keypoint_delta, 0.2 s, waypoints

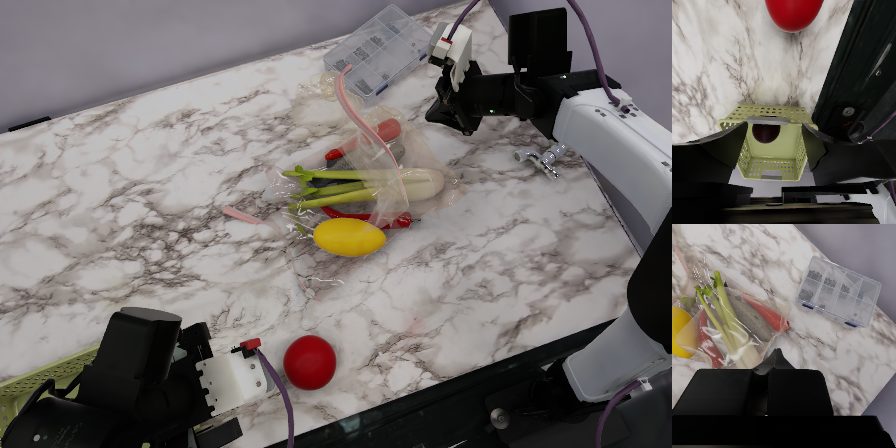R 151 608 402, -72 58 37, 43 -4 90, 0. L -202 612 -28, 21 97 14, 40 5 -92, 88. Camera 743, -1 95 33, 100 1 0

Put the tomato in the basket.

R496504495498502490498504491 L532499498531495535484491517
